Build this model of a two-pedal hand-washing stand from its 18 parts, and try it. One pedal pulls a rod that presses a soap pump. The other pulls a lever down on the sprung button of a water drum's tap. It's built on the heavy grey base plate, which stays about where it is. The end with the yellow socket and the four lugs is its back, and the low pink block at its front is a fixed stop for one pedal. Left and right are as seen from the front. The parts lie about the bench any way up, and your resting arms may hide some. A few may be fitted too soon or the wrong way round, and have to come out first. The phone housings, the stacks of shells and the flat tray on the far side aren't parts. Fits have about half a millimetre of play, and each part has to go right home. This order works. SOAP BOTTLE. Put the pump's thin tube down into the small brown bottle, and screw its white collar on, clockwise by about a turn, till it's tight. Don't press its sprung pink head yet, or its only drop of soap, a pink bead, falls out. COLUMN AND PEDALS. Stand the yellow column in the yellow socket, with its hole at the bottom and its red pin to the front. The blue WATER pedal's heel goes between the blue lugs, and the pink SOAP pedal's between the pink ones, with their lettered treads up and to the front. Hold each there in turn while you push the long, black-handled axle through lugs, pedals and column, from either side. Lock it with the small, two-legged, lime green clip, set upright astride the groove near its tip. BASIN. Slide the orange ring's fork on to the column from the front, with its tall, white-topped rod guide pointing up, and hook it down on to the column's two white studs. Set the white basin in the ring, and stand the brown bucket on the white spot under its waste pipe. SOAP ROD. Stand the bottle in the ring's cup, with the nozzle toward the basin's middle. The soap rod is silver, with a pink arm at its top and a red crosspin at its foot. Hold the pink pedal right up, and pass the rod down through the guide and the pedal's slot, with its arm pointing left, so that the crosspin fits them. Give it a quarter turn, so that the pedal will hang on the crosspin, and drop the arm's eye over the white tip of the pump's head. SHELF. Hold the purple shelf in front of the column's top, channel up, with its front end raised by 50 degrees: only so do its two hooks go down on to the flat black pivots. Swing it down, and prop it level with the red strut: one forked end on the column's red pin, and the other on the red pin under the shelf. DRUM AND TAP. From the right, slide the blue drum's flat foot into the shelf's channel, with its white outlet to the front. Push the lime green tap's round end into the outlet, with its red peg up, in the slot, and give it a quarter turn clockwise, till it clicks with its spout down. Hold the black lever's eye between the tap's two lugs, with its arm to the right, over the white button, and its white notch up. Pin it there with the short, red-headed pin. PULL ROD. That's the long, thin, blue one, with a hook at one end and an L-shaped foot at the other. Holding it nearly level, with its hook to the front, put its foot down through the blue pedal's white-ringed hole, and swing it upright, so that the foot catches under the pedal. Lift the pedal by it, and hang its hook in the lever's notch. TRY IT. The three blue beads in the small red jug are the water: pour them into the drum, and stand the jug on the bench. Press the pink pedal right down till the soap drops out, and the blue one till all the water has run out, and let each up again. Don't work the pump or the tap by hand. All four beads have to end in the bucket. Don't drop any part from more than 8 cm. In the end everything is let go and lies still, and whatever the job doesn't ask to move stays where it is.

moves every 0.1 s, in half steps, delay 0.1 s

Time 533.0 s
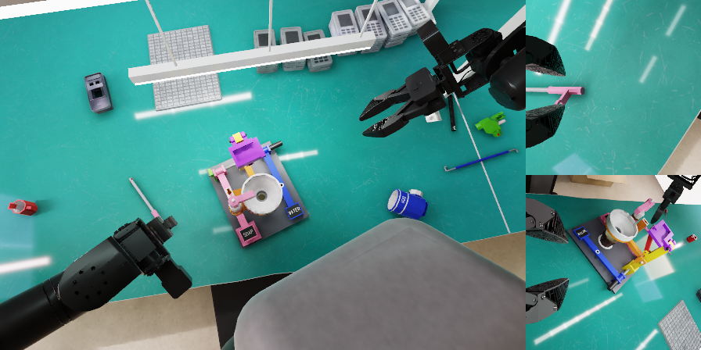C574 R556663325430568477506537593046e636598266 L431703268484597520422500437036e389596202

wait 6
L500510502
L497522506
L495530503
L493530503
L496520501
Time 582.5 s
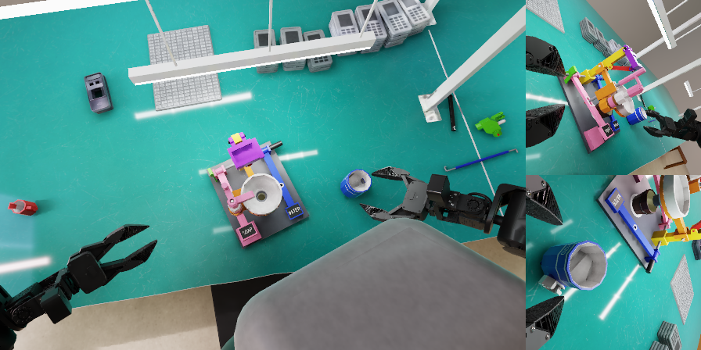C574 R566703298427559534540497592089e647594245 L434680264579528554538548421035e391602190

R501492516501468482500
R501490516502482490500
R498490514501484492500
R503498507500476488500
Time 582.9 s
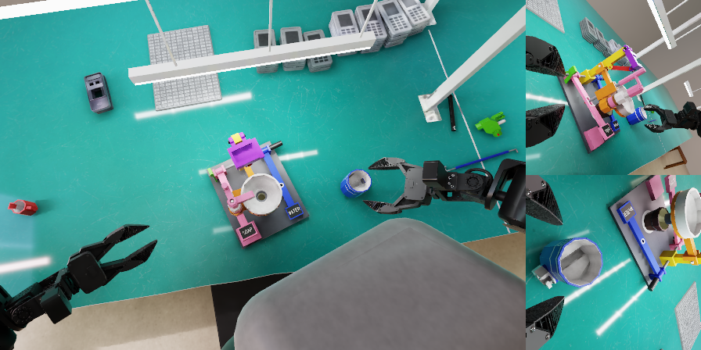C574 R566702300428567519521494598089e647592246 L434680264579528554538548421035e391602190

R498494514502478490500
R502496514500478488500
R502498511498474486500
R500494514502480490500
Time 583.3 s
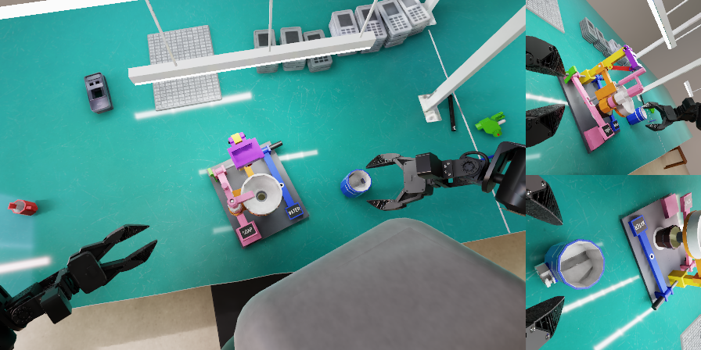C574 R567702300432573506502495600089e646592248 L434680264579528554538548421035e391602190

R500496514502478488500
R505502509499470482500
R500496514501466482500
R500496514501468482500
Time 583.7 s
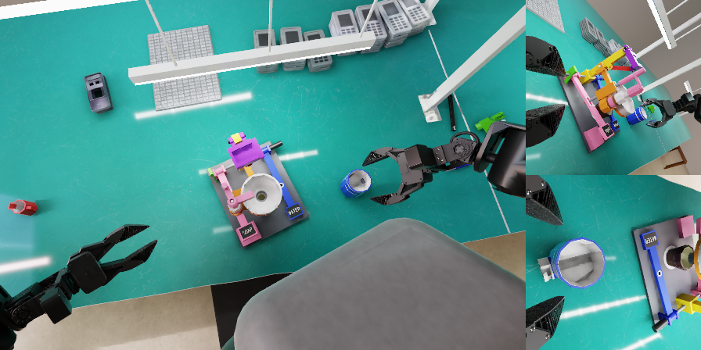C574 R567702301441580492482496598089e644593254 L434680264579528554538548421035e391602190

R500500510499468482500
R496500510501466484500
R499500508502480490500
R499498506
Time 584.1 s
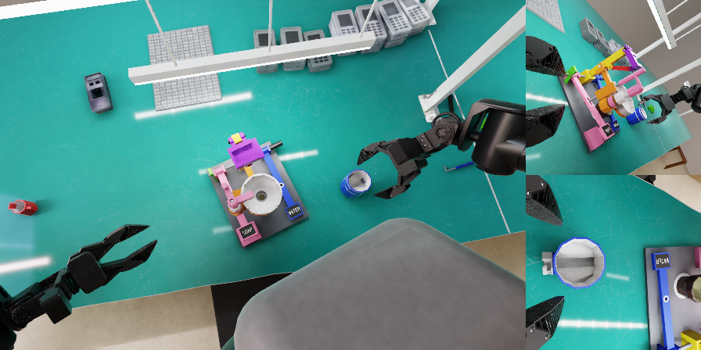C574 R567702302454586480459500591089e640594261 L434680264579528554538548421035e391602190

hold
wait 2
R496512499
R489522496
R488528490
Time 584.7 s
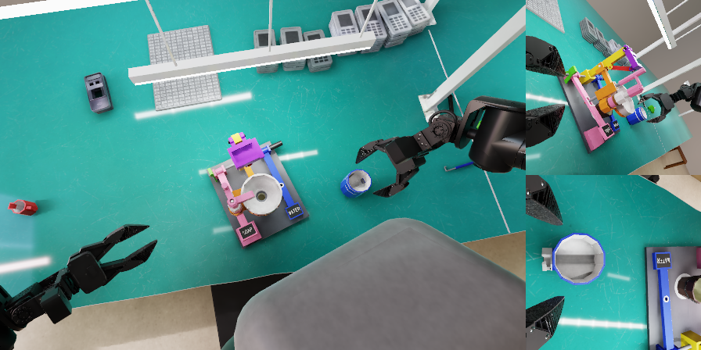C574 R566703303455587480458499591089e639595262 L434680264579528554538548421035e391602190

R490530488
R493524491
R492524490
R489526492
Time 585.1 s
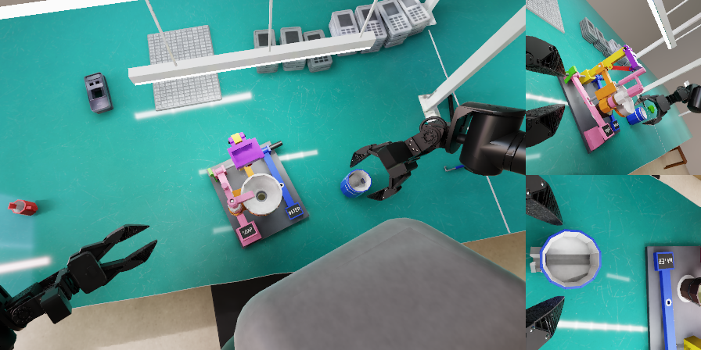C574 R564707302455587480458499591089e638596264 L434680264579528554538548421035e391602190

R488526490
R492524490
R493522491
R493520493
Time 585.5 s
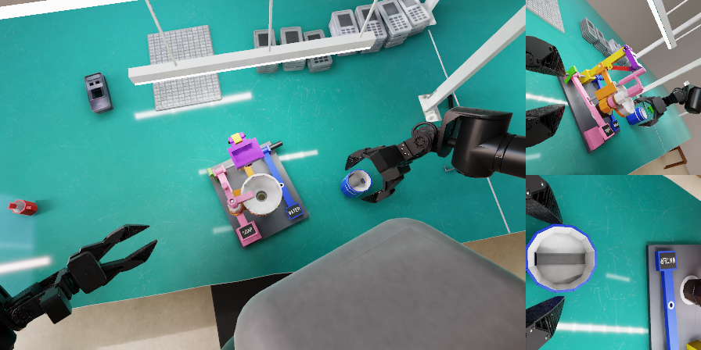C574 R561712301455587480458499591089e636598267 L434680264579528554538548421035e391602190

R497512493498502500460
R501506496498502500460
R501502496500500500460
R501502496500500500460
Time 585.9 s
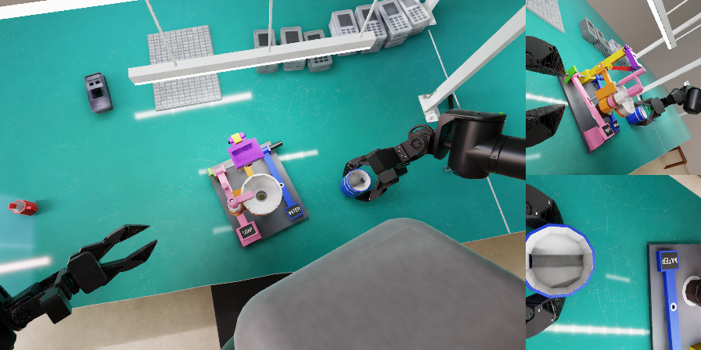C574 R561714300455587480459500591064e635599267 L434680264579528554538548421035e391602190

R501502496500500500460
R500502498498500500460
R500502498498500500460
R500490498
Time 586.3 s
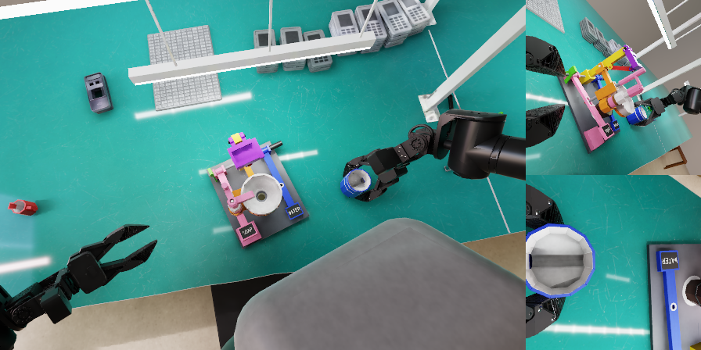C574 R561714300455587480459500591064e635599267 L434680264579528554538548421035e391602190

R500478498
R498468502
R495464505
R495464505
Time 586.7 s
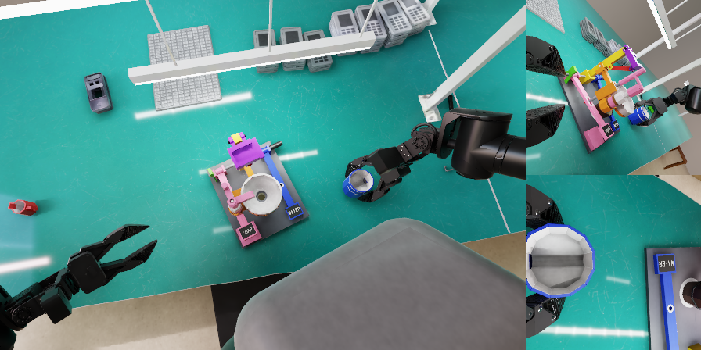C574 R562710299455587479459501591064e636598266 L434680264579528554538548421035e391602190

R495466505
R495478505
R495488505
R495494503
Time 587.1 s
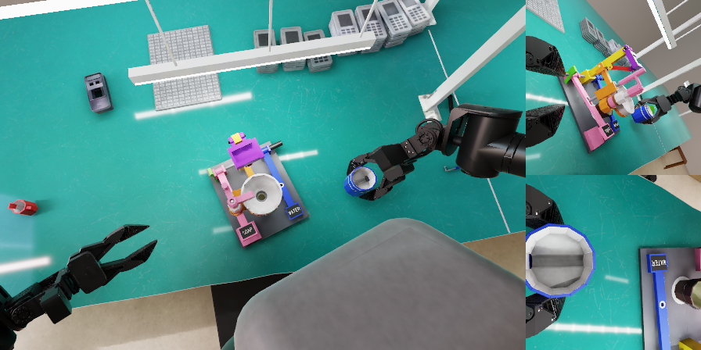C574 R561706299455587479459501591064e638596264 L434680264579528554538548421035e391602190

R495494503
R495494503
R495494503
R497496504
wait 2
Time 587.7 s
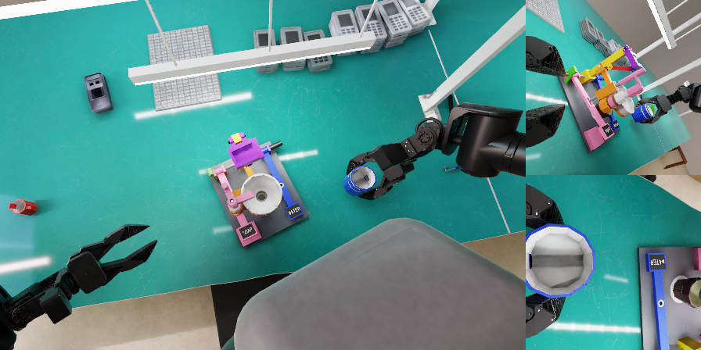C574 R561705300455587479459500591064e638596264 L434680264579528554538548421035e391602190

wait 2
R491492505501506504490e503498496
R467472517504520511490e508492489
R445450527505536517490e516486480
R432430529502546523490e519482473
R436420528502552523490e522480467
